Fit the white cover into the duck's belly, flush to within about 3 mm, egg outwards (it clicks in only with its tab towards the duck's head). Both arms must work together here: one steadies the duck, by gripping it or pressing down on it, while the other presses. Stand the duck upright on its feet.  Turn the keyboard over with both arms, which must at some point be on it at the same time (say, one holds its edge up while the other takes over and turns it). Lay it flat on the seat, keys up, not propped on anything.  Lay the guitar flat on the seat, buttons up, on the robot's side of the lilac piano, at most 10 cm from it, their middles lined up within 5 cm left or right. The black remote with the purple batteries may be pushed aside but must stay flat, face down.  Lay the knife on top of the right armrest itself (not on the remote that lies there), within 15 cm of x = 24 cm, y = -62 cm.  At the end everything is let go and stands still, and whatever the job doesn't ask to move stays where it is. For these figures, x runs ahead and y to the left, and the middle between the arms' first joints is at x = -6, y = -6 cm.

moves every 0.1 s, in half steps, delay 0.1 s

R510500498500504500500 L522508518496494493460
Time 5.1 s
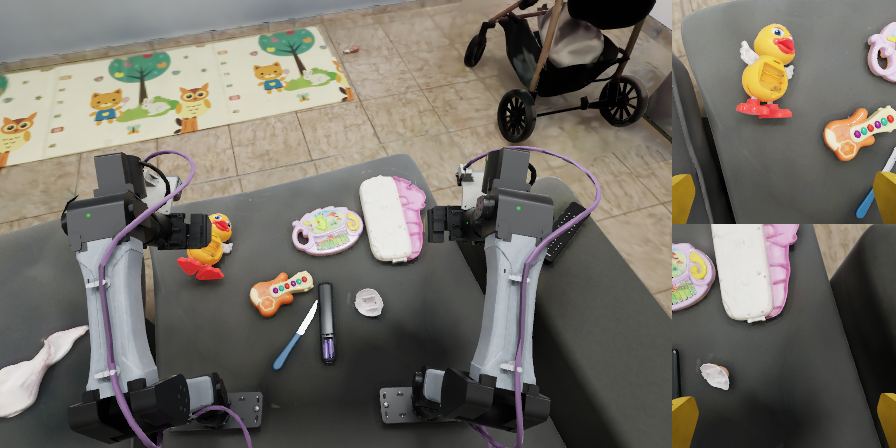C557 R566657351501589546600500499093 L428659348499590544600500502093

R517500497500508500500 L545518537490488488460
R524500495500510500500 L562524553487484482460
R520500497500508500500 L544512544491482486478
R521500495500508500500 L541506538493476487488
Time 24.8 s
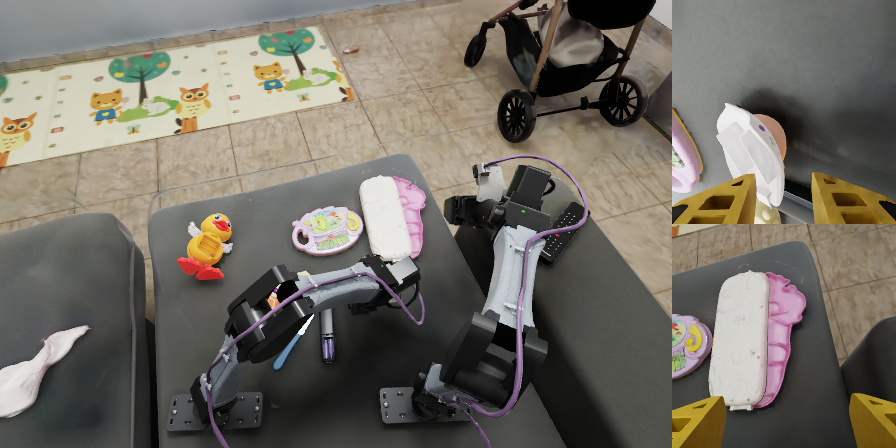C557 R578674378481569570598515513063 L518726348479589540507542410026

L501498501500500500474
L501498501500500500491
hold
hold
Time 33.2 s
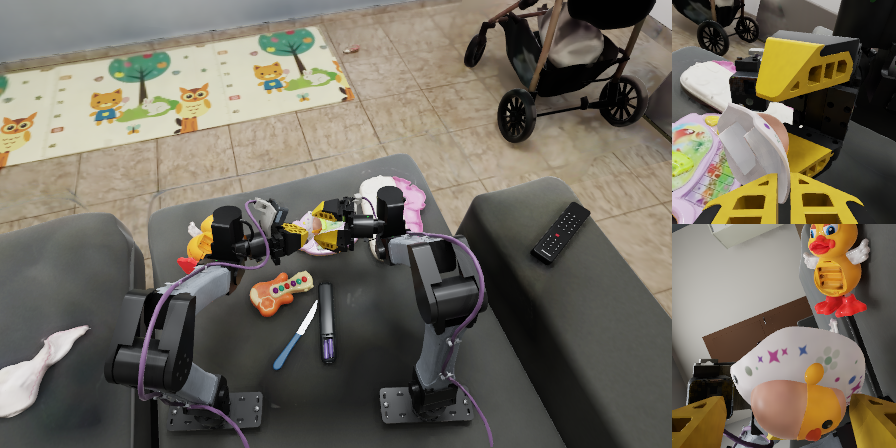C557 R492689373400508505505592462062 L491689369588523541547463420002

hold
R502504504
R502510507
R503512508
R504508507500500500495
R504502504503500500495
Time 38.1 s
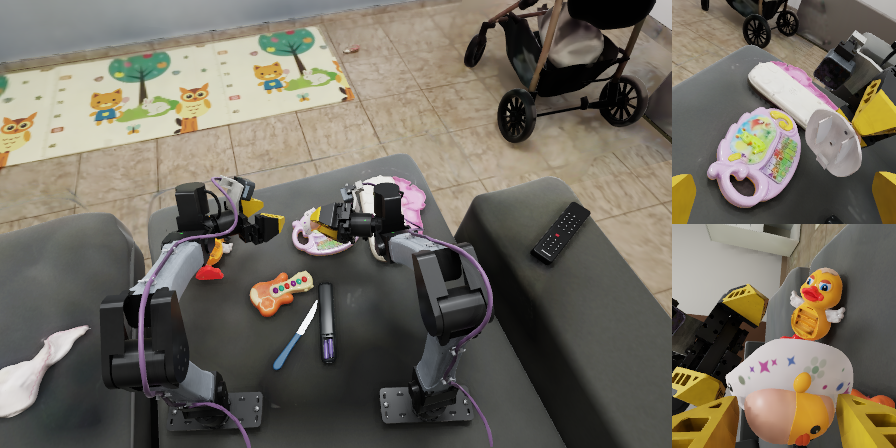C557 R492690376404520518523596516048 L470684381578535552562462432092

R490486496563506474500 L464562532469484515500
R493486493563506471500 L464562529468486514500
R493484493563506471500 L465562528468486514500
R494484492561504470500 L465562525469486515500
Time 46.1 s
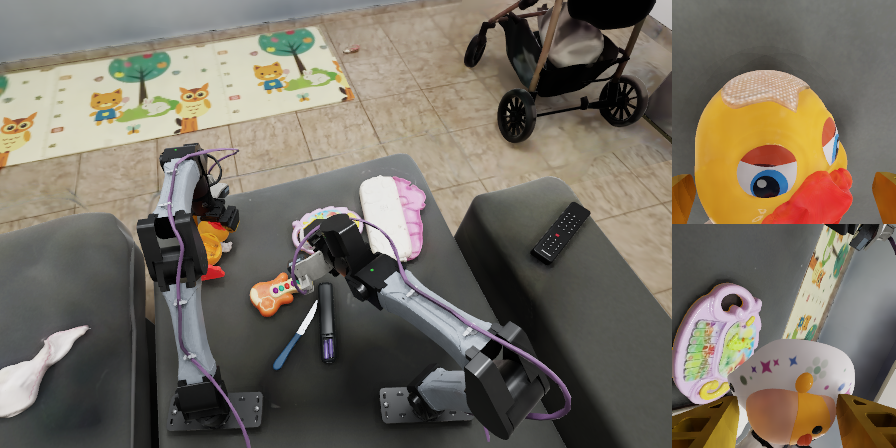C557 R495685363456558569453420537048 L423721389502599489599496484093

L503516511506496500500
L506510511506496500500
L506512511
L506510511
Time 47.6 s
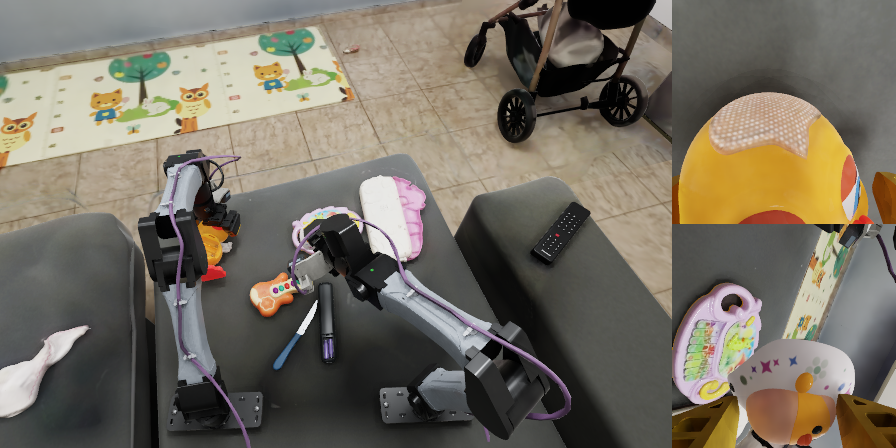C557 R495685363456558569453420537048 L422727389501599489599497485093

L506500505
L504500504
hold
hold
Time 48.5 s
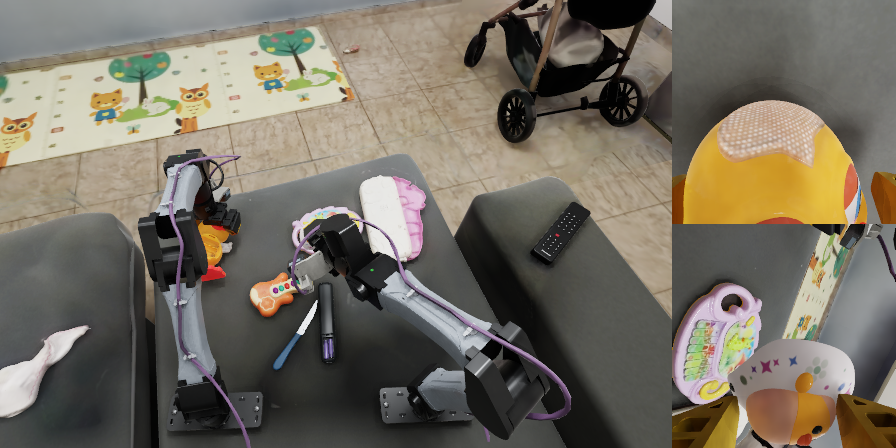C557 R495685363456558569453420537048 L423727390502600491599497486090

L500500497497500500495
L500498497497500500495
L500498497499500501495
L500500497499500501495
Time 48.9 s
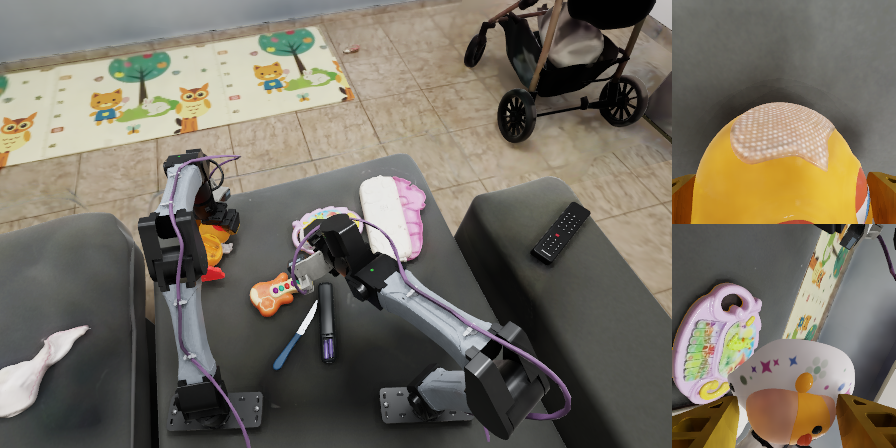C557 R495685363456558569453420537048 L423727390502600491599497486085

L500500497497500500495
L499500499497500500508
hold
hold
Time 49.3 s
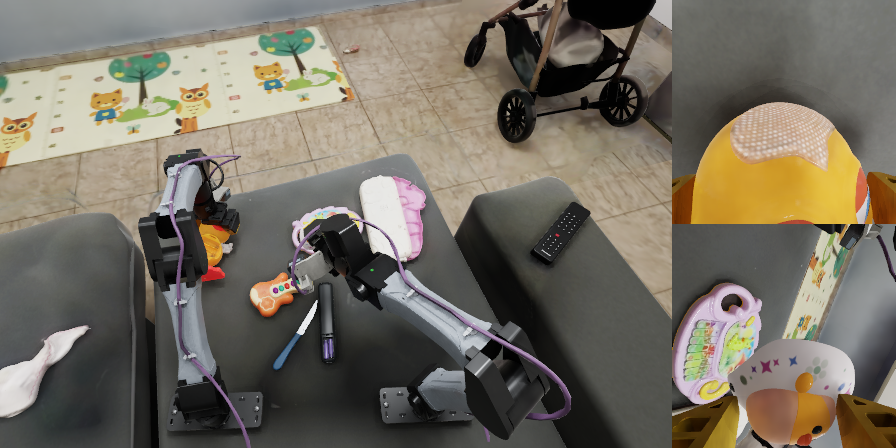C557 R495685363456558569453420537048 L423727390502600491599496486084

hold
hold
L500490497
L500480497
L500468497
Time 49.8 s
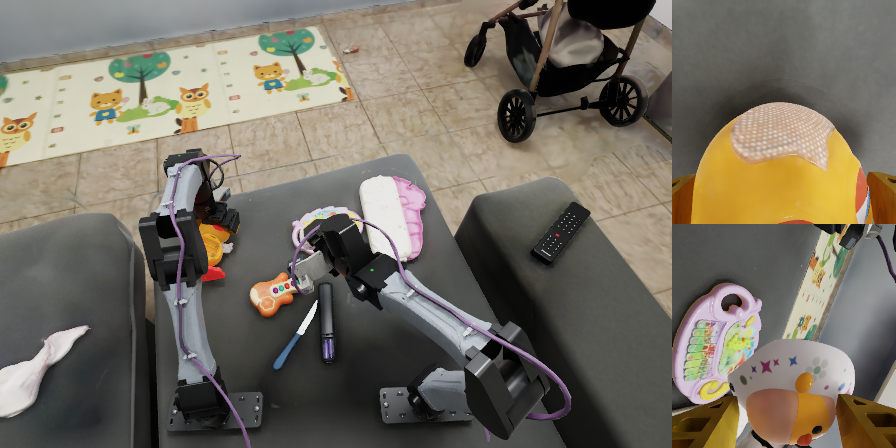C557 R495685363456558569453420537048 L423727390502599490599496486085

L500456497
L498448496
L500448494
L500452494
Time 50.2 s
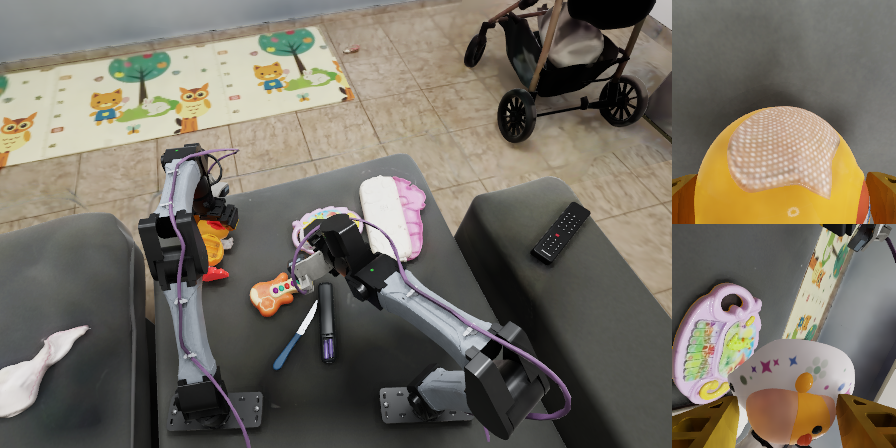C557 R495685363456557569453420537048 L423722391502600490599496486083

L501456493500500500508
L501474490
L500500500500500500500
L500500500500500500508
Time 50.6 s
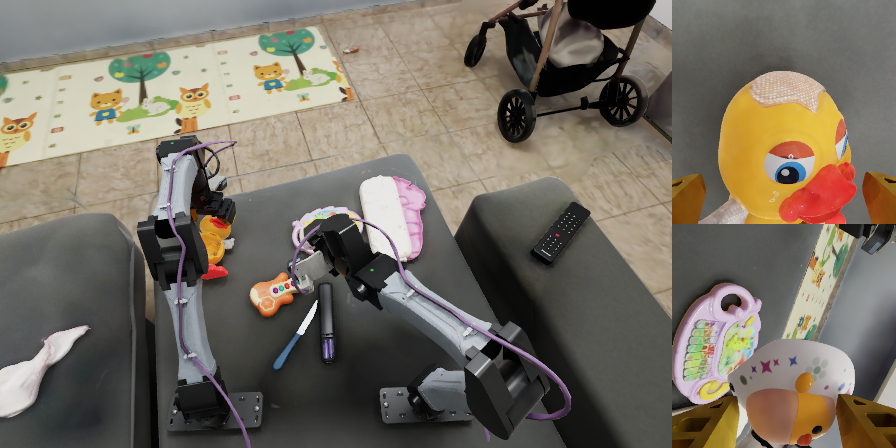C557 R495685363456557569453420537048 L423716391502600491599497486082

hold
hold
L500498503501500501508
hold
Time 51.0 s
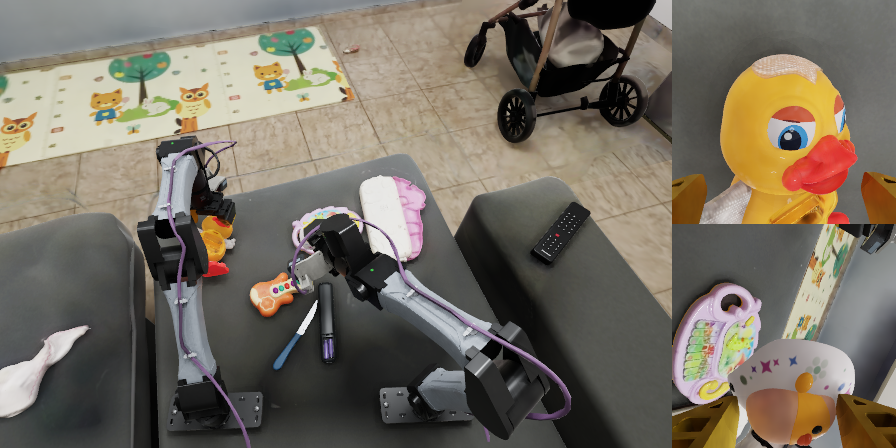C557 R495685363456557569453420537048 L423716391502600491599496486080

hold
L499498501501500501508
hold
hold
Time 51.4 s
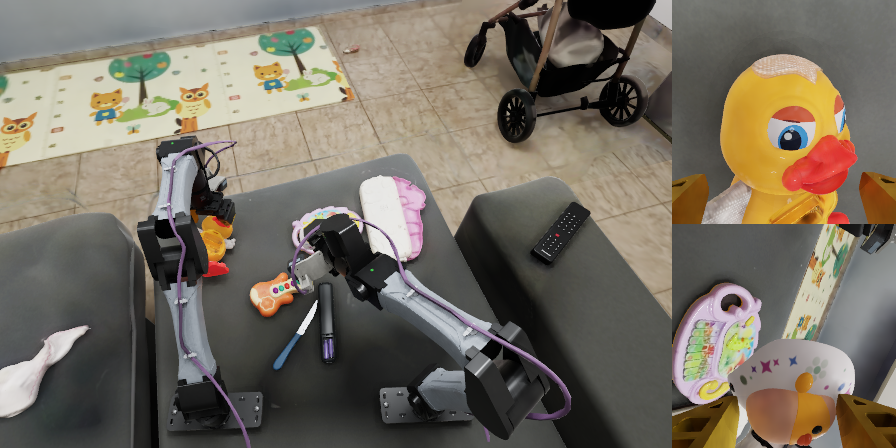C557 R495685363456557569453420537048 L423716391502600491599496486078

L499498501501500501508
hold
hold
L499500501500500500508
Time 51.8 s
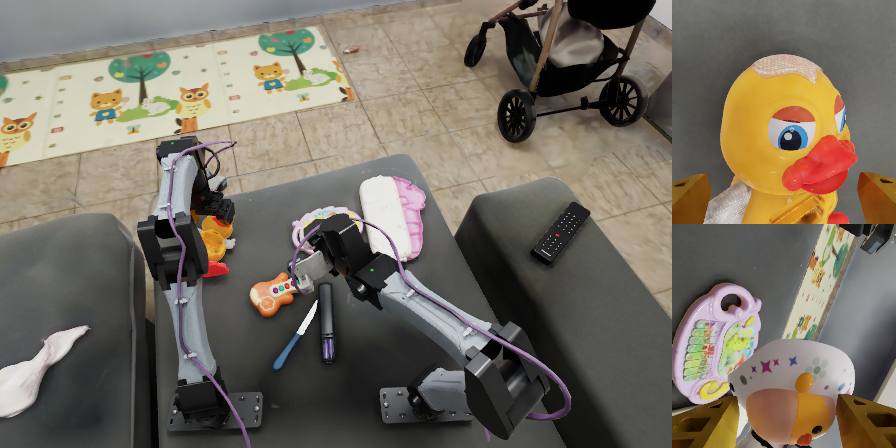C557 R495685363456557569453420537048 L423716391502600491599496486076

hold
hold
L500498503501500499508
hold
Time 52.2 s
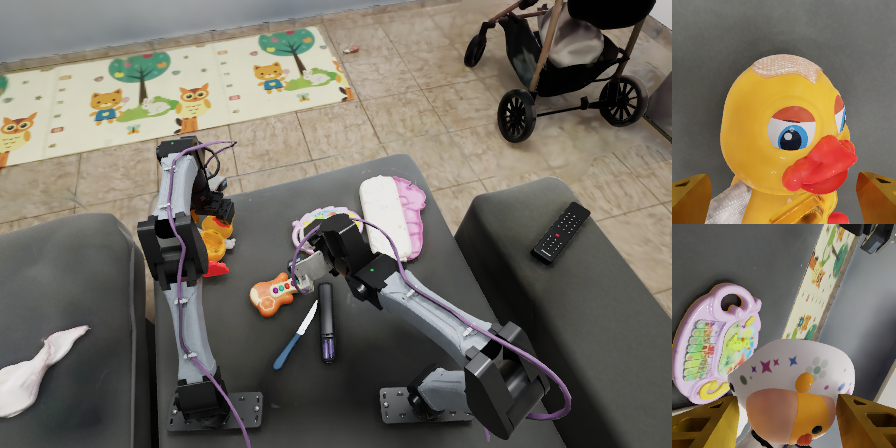C557 R495685363456557569453420537048 L423716391502600491599496486074

hold
L499500501500500500508
hold
hold
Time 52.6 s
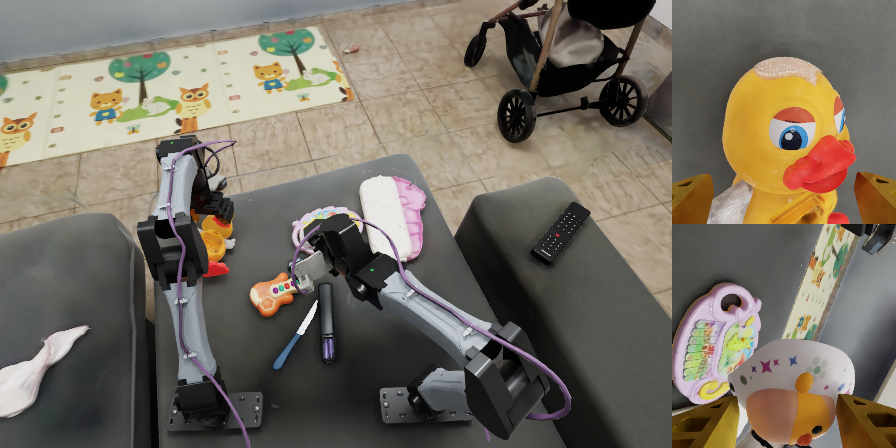C557 R495685363456557569453420537048 L423716391502600492599497486072

L500504497499500499508
L500504497
L501504499
L503504497499500499508
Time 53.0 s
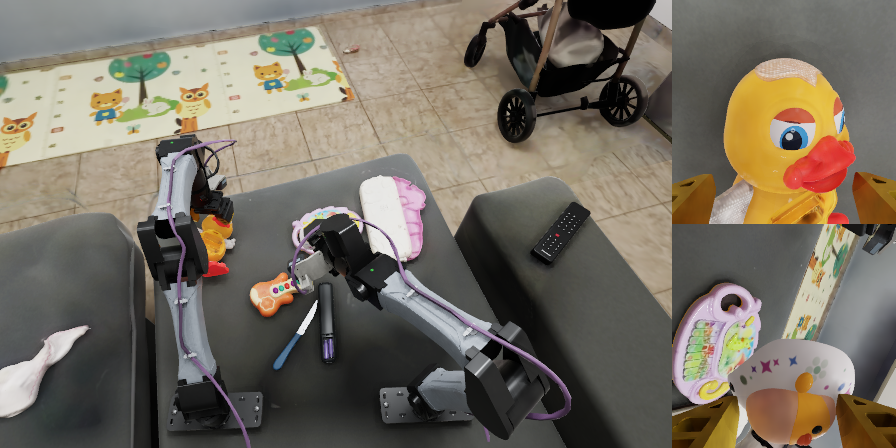C557 R495685363456557569453420537048 L423716391502600492599497486071

L503504497
hold
L501500499500500500508
hold
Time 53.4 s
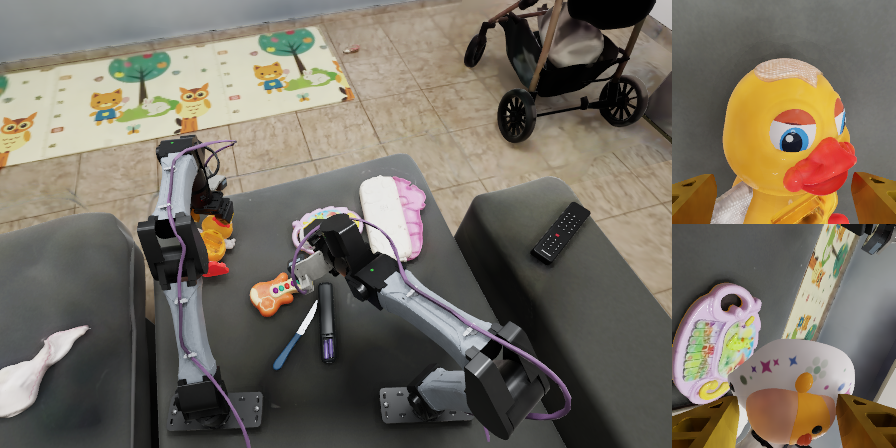C557 R495685363456557569453420537048 L423716391502600491599497486069

hold
L501500499500500500508
hold
hold
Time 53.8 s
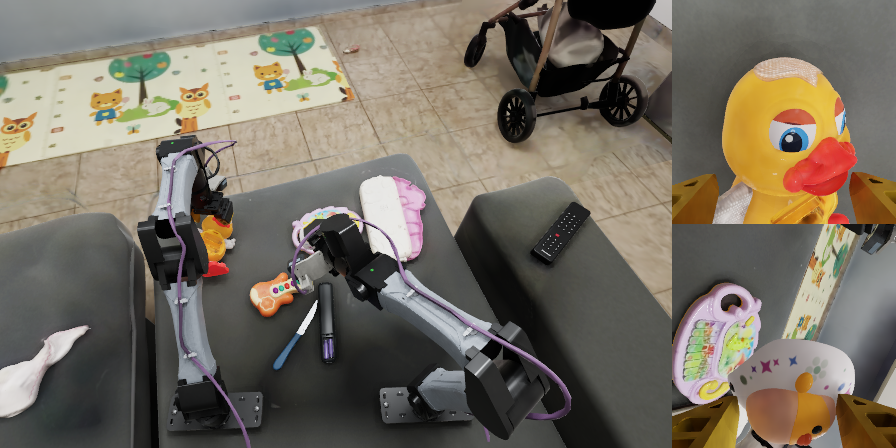C557 R495685363456557569453420537048 L423716391502600491599496486067

L500498500500500500508
hold
hold
L499498501501500501508
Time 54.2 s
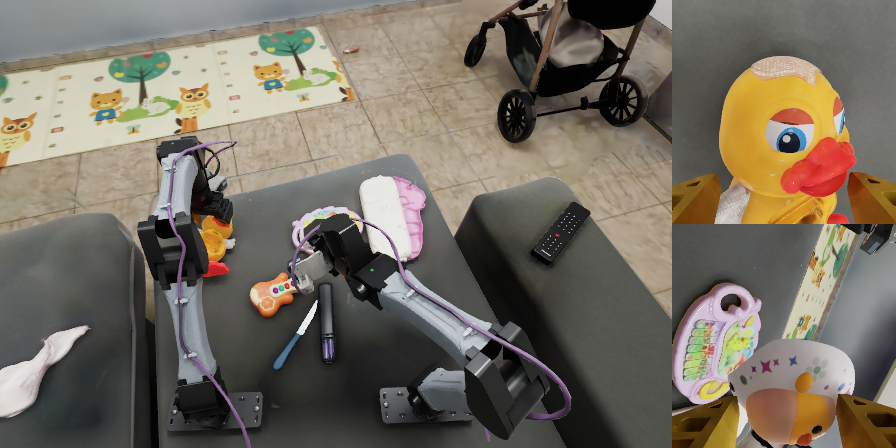C557 R495685363456557569453420537048 L423716391503600491599496486065

hold
hold
L499498501501500501508
hold
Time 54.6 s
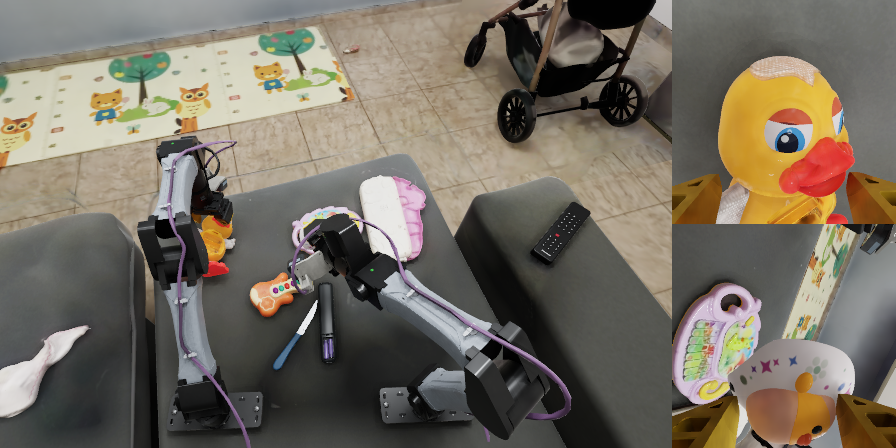C557 R495685363456557569453420537048 L423716391503600491599496486064

hold
L497498500501500501508
hold
L497496503
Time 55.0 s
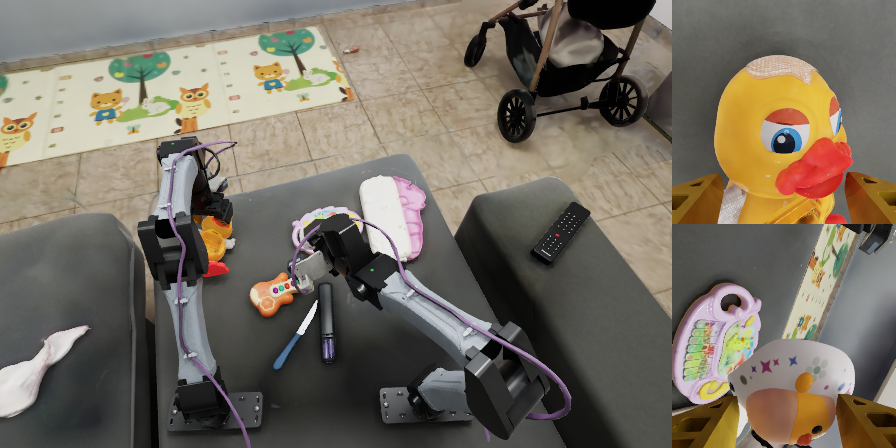C557 R495685363456557569453420537048 L423717391504599490599495487062

L496494504503500503508
L496494504
L496494504
L496494504503500503532
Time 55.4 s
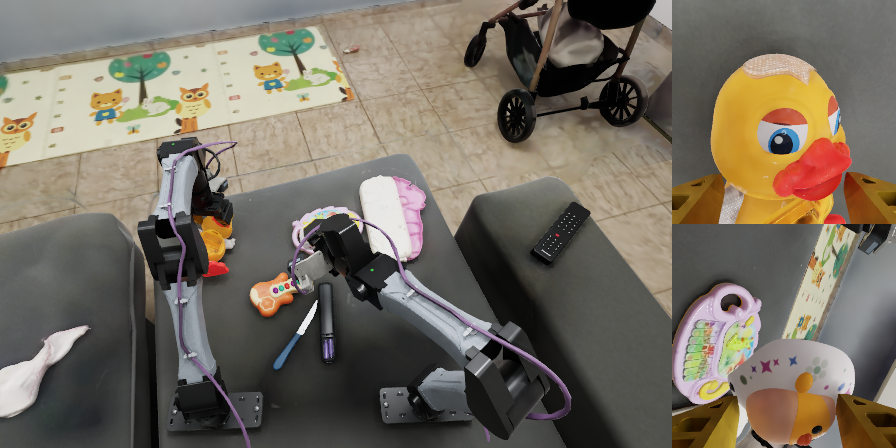C557 R495685363456557569453420537048 L424717390504599490599495487061

L496494504503500503532
L499494501501500501518
L503494500
L503494500
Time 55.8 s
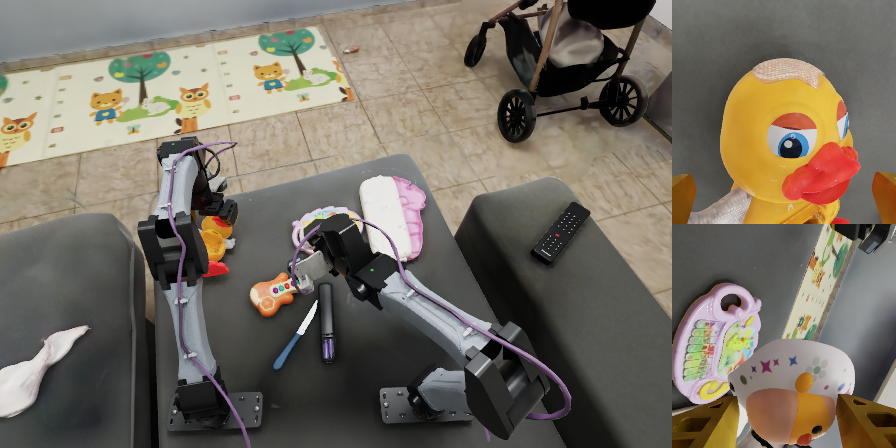C557 R495685363456557569453420537048 L422717391502600491599497486092

L503494500
L503494500
L503494500
L503494500
L501494499
L503496497
L503500494
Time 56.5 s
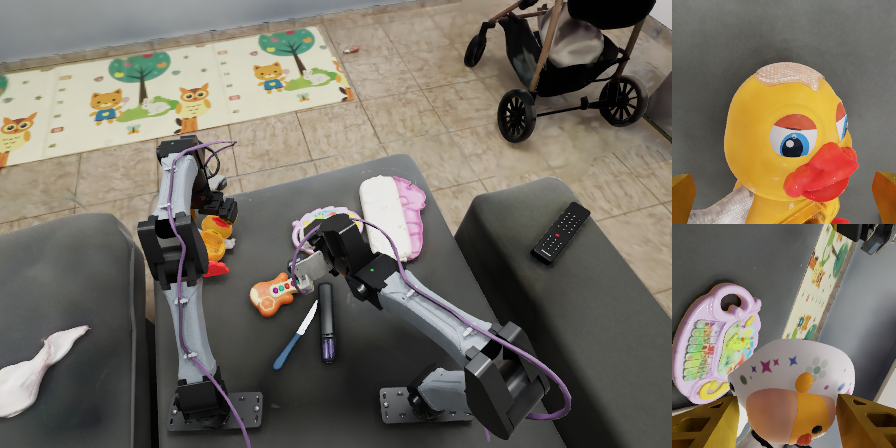C557 R495685363456557569453420537048 L422716392502600492599497486092

L501500493
L501500496
hold
hold
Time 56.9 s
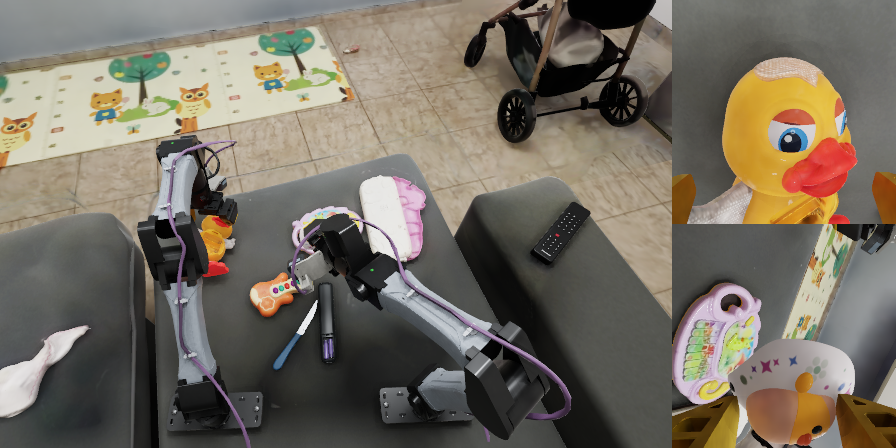C557 R495685363456557569453420537048 L422716391502600491599497486092

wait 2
L502514507500498497500
L502526516498496496500
L503538517497496494500
L505554515494494492500
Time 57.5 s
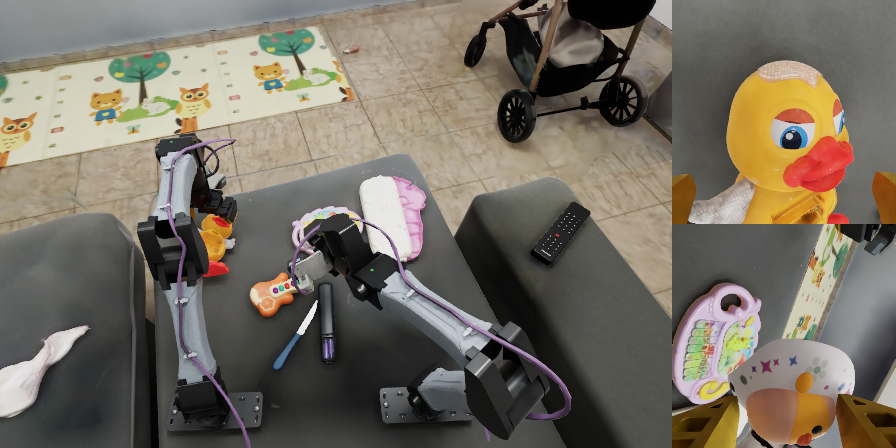C557 R495685363456557569453420537048 L422714393502600494599498487092

L509572503488494489500
L508574500488494489500
L508562500490496490500
L507560501491496492500
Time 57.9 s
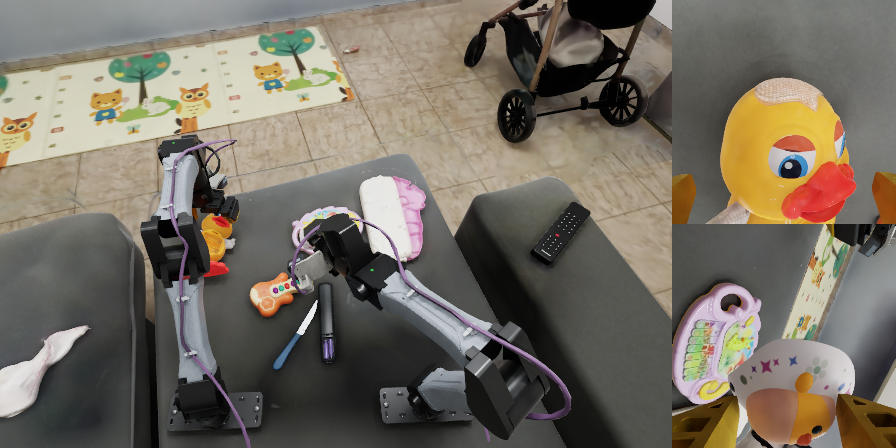C557 R495685363456557569454420537048 L423718394504600492599495489092

L506564500491496492500
L506564500491496492500
L504564498493496493500
L503568500493496493500
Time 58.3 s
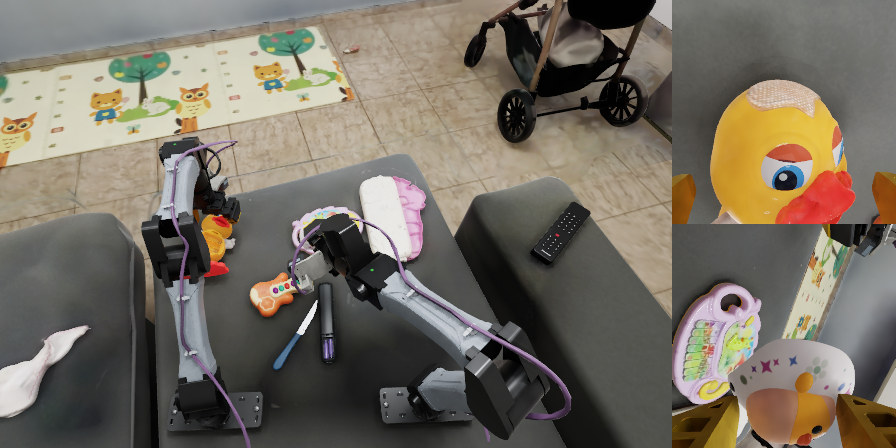C557 R495685363456557569454420537048 L424720393506599491599493491092

L503570500493494493500
L502560504496496493500
L502556504496496493500
L500552503496498493500
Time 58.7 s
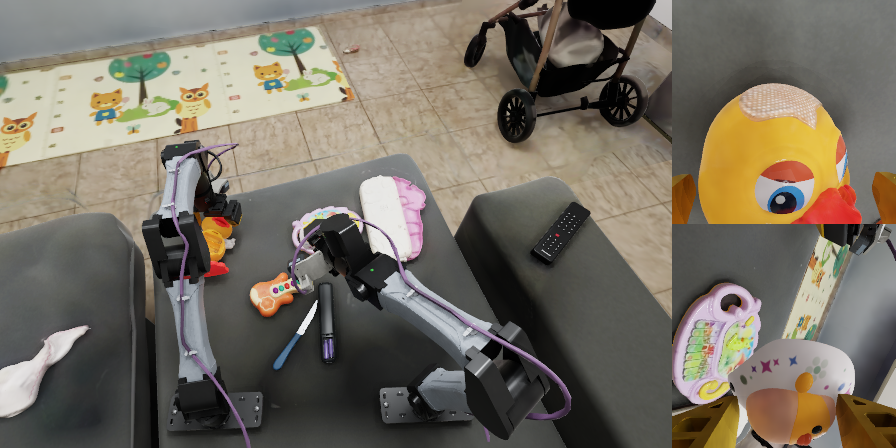C557 R495685363456557569454420537048 L424722393507599490599492492092

L499552501494498495500
L499552501496498496500
L497552500496498496500
L499546499496498496500
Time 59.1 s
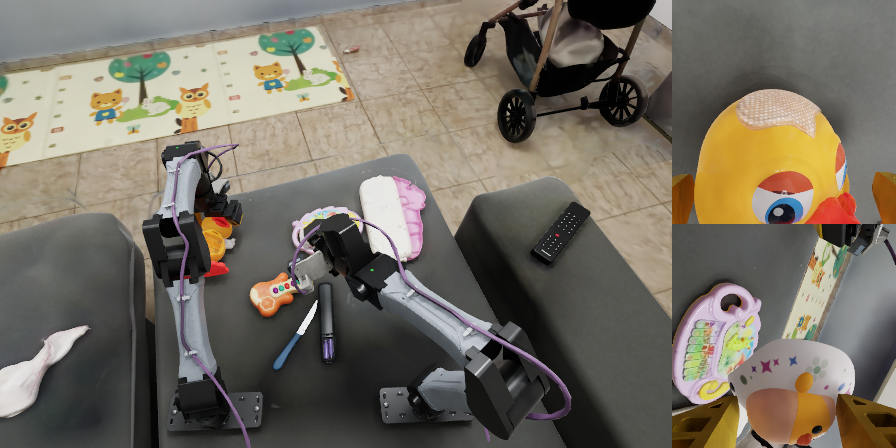C557 R495685363456557569454420537048 L425724393508599490599491492092

L497530500
L500512500
hold
L501494501
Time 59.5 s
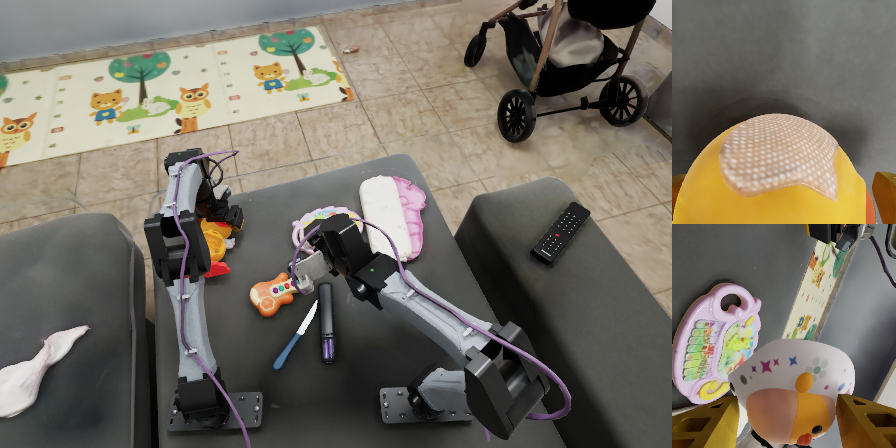C557 R495685363456557569454420537048 L424729393510599488599489493092

L500494500
L500494500
L500494500
L500494500
L500494500
L500494500
L500494500
L500494500
L500496500
L500496500
L500496500
L500496500
L500496500
L500496500
L500496500500500500460
L500496500500500500460
L500496500500500500460
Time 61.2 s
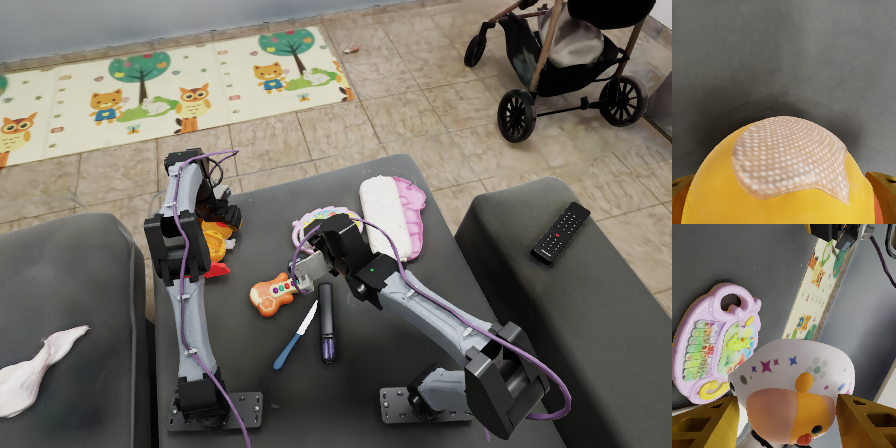C557 R495685363456557569454420537048 L424729393510599488599489493082

L500496500500500500460
L500496500500500500460
L500496500
L500496500
L500496500
hold
L503482473499496501490
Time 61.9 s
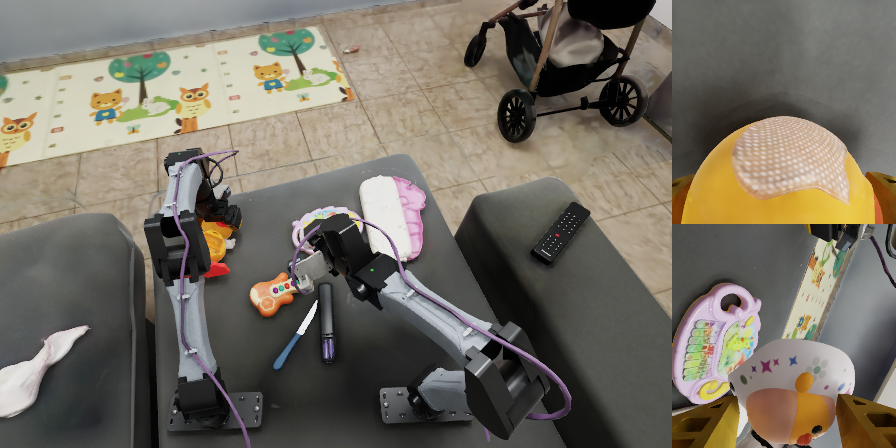C557 R495685363456557569454420537048 L424729393510599488599489493082

L505470445499490501490
L507468443499490501490
L504462440504486501490
L501462446513484504490
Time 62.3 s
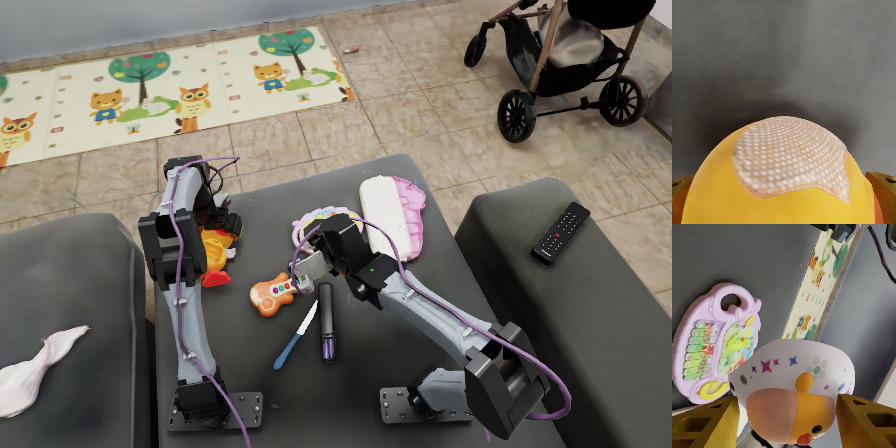C557 R495685363456557569454420537048 L426728385511598483599488497082

L500470448511484503490
L500472445511484503490
L500480445514482502490
L503488448511484503490
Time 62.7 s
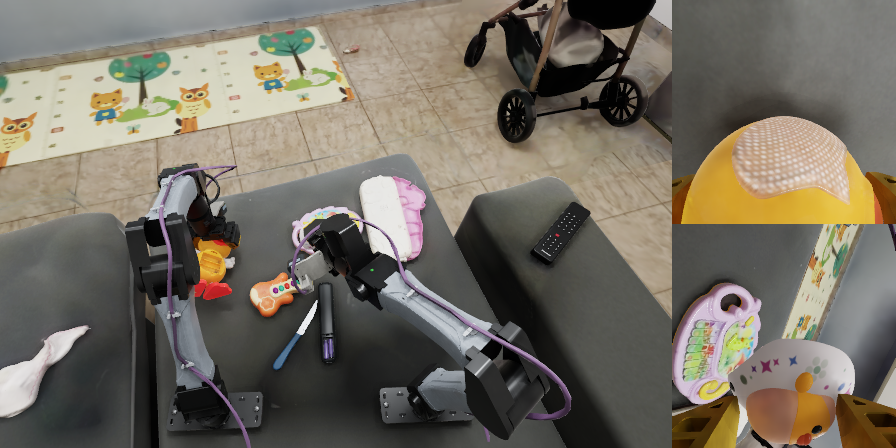C557 R495685363456557569454420537048 L427725374511598484599489503082

L503488442510482501490
L504490443513482501490
L503492448510484501490
L504494440508482500490
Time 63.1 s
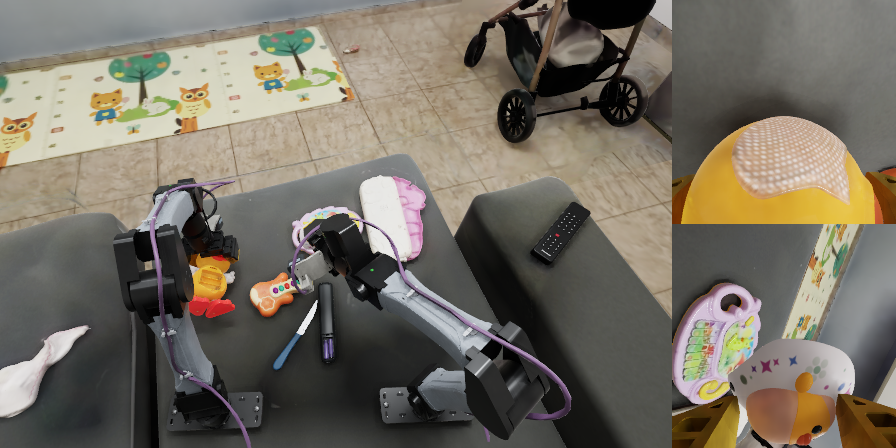C557 R495685363456557569454420537048 L428724362512598486599490511082

L505496439510482501490
L505500442508484500490
L505502445508484500490
L504506457510484501490
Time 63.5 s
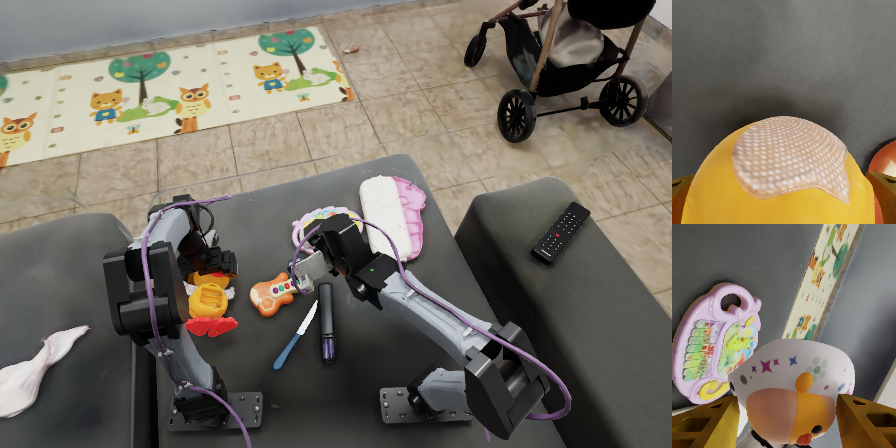C557 R495685363456557569454420537048 L429724351512598487598490518082

L506510456508486500490
L505508460506488500490
L502504477508490500490
L502508483508492500490
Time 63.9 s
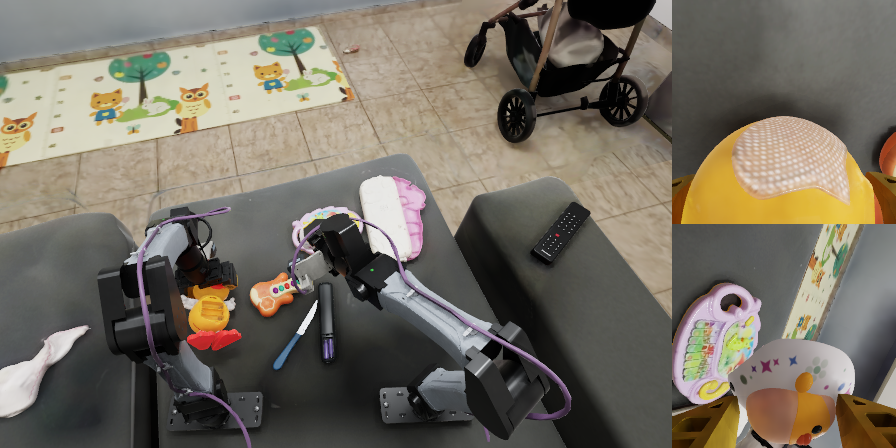C557 R495685363456557569454420537048 L430725344512599488597491523082

L502512486507494498490
L502514483506494500490
L502514483504494498490
L502512486506494500490
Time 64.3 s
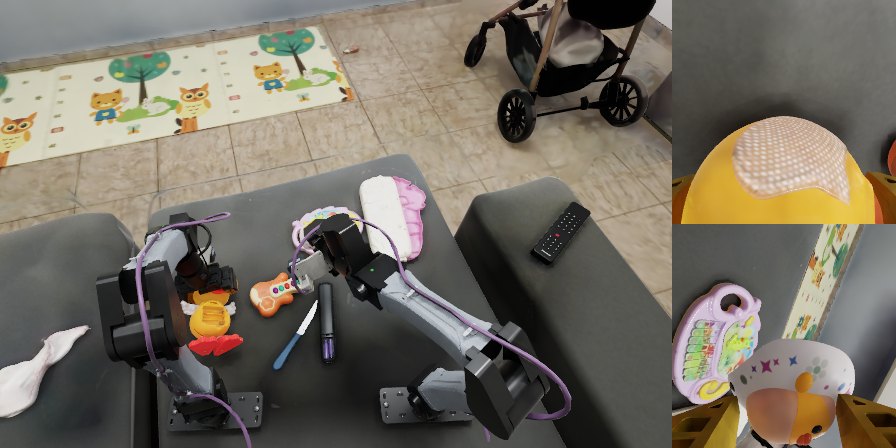C557 R495685363456557569454420537048 L430727341512599489596491525082

L501510487506494500490
L503506491506496500490
L501504493506496500490
L501502496506498500490
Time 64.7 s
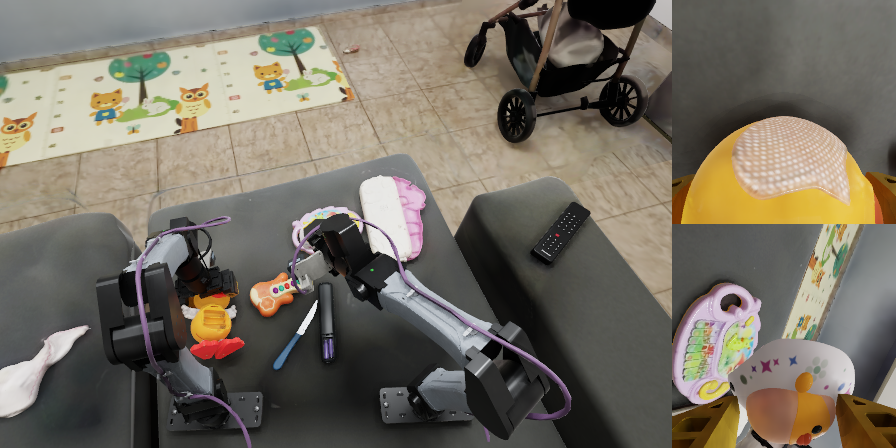C557 R495685363456557569454420537048 L430728340512599490596491527082

L501502496
L501502496504498498514
L503502494504498498512
L501502496504498498511
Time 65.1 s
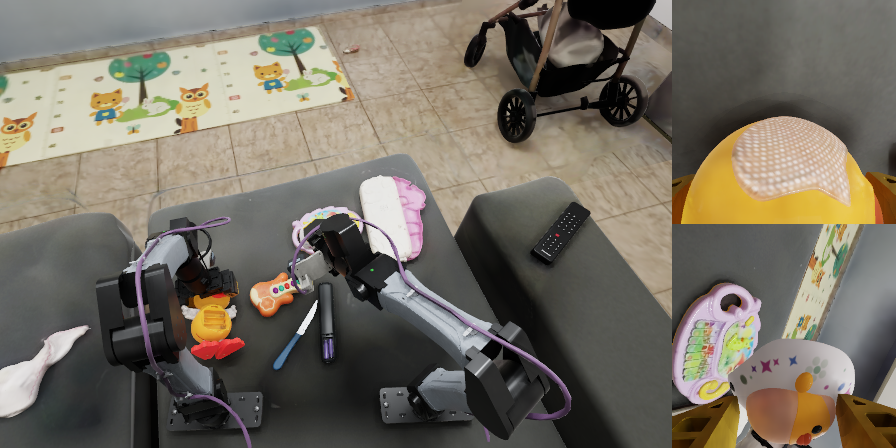C557 R495685363456557569454420537048 L430728340512599491596491527087

hold
L500506500
L501504501
hold
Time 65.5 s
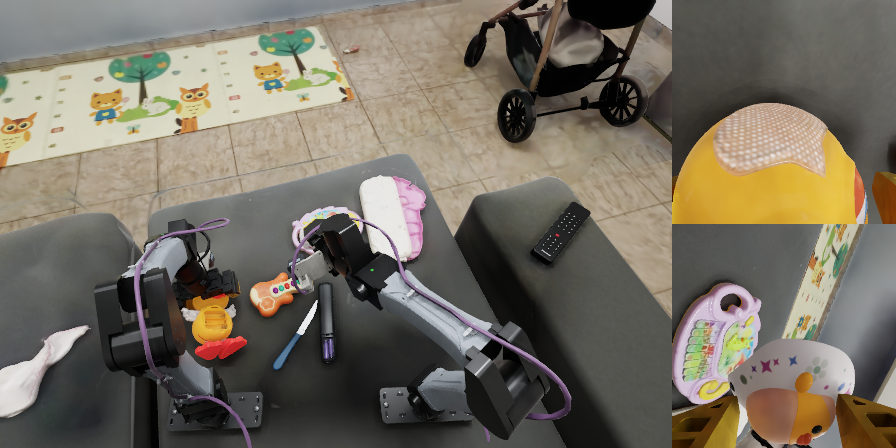C557 R495685363456557569454420537048 L430728339513599492596490528092

hold
L500502500494500497500
L501502499489502497500
L501500499479502494500
L501500499473504491500
L503498494466506490500
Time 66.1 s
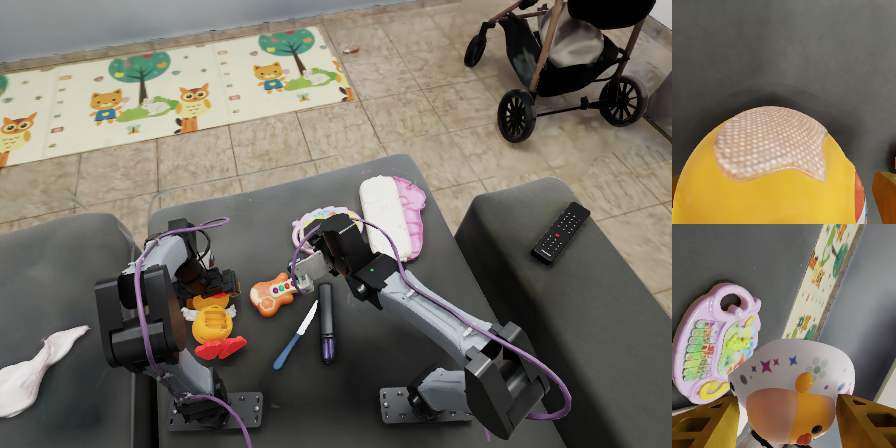C557 R495685363456557569454420537048 L430728340514598490595490528092

L504498484461506488500
L504496479457508487500
L506496476456508486500
L506494473457510484500
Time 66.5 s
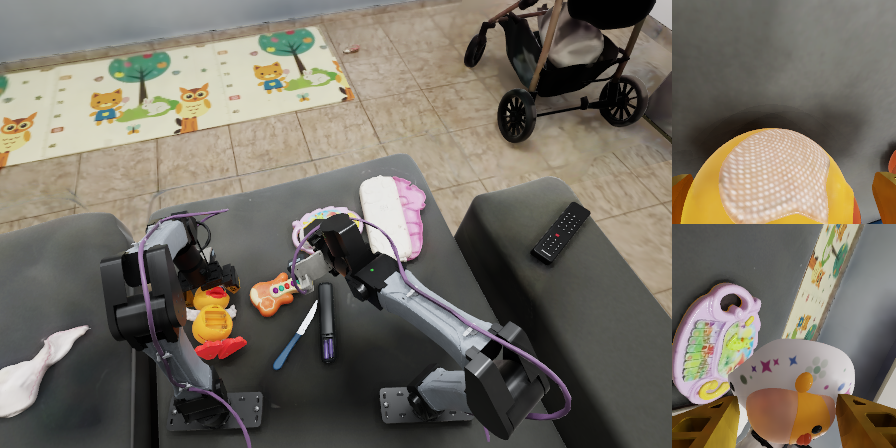C557 R495685363456557569454420537048 L430729342518596477595489529092

L506492470457510484500
L506490470457510484500
L506490470459510486500
L506490470461510486500
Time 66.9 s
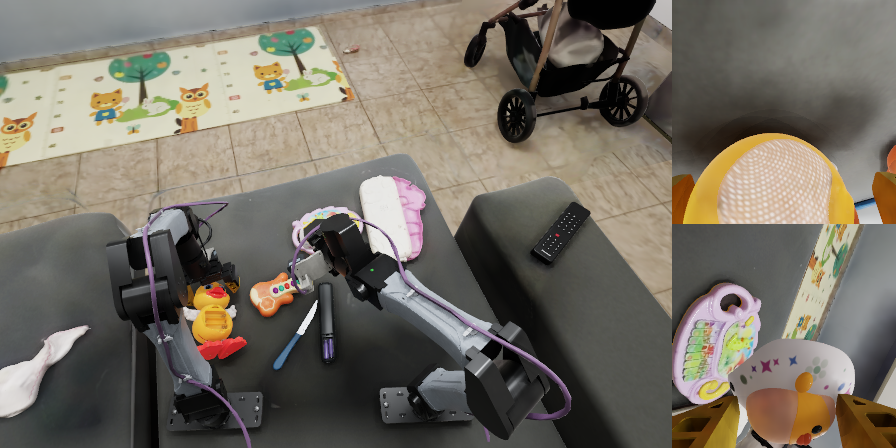C557 R495685363456557569454420537048 L430729342522591464595489529092

L506488467464508485500
L505488469470508488500
L505488472476508491500
L503488473480508492500
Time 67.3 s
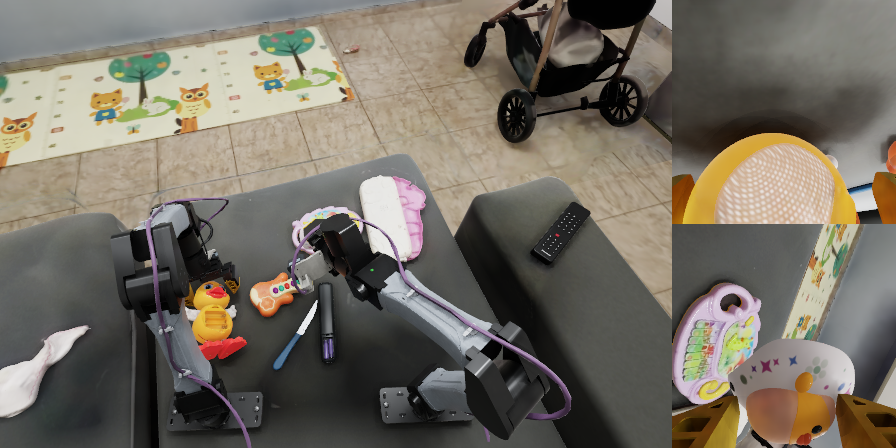C557 R495685363456557569454420537048 L430729341524586456595489529092

L504490476481506493500
L504492479481506493500
L504492479484506493500
L502492480487504496500
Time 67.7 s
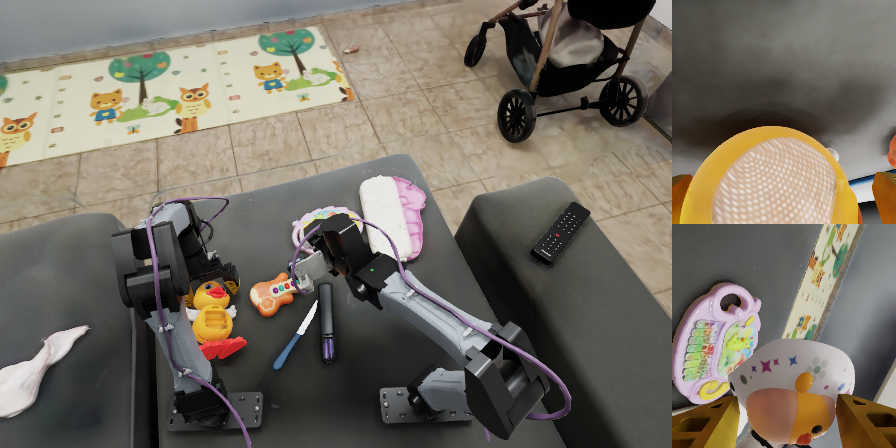C557 R495685363456557569454420537048 L430728340525584452595488528092

L501492484491504497500
L500496492
hold
hold
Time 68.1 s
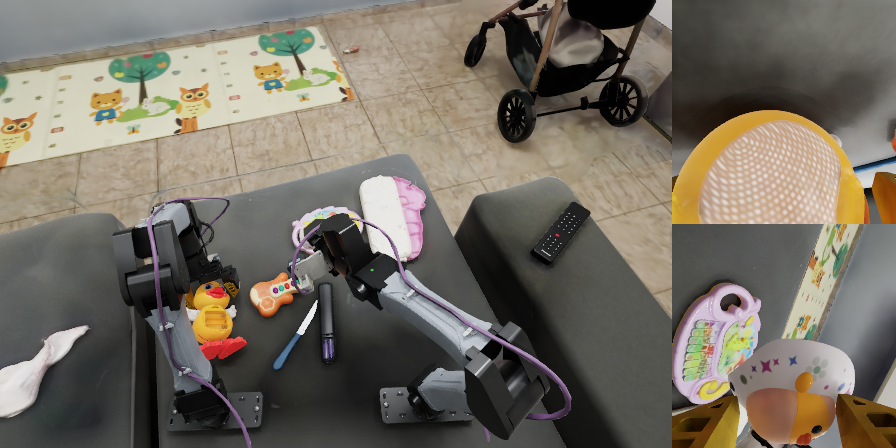C557 R495685363456557569454420537048 L431727337526581448595487527092

hold
hold
hold
L499500501501500501460
L499500501501500501460
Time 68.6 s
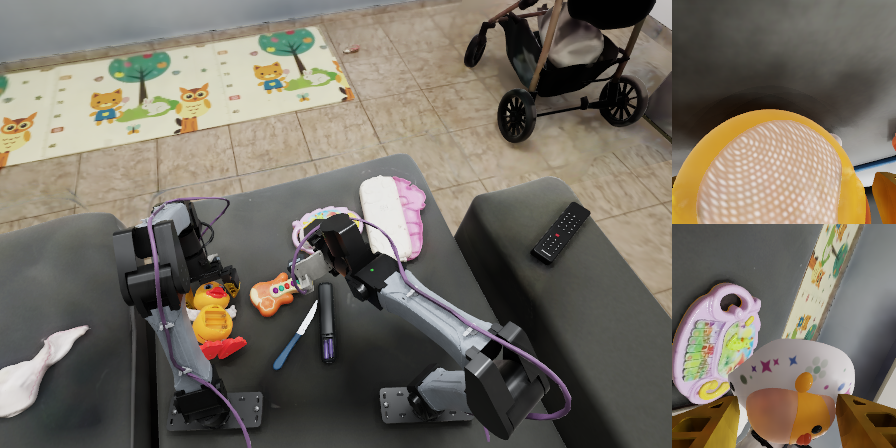C557 R495685363456557569454420537048 L431727337526581447595487527088

L499500501501498501460
L500500503501498501460
L500500503501498501460
hold
